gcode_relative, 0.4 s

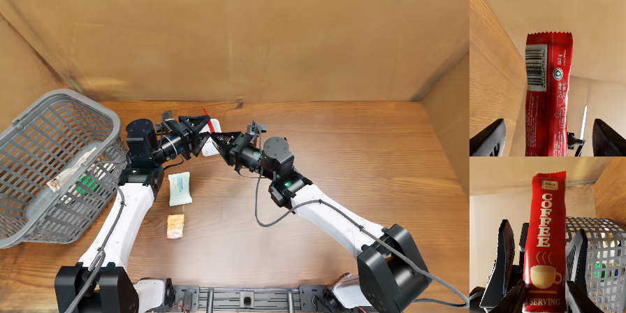R 381 92 298, 51 86 -5, -10 1 -99, 28. L 421 122 297, 65 -73 -18, 17 -9 98, 59. Camera 31 38 858, 47 1 -88, 0 -100 -1

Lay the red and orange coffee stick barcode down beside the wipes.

T1 G91 G1 X-6.3 Y17.9 Z-17.4 A-6.7 B-2.7 C1.2 S25.0
T2 G91 G1 X-9.1 Y101.0 Z27.9 A11.5 B-3.4 C-0.1 S88.1
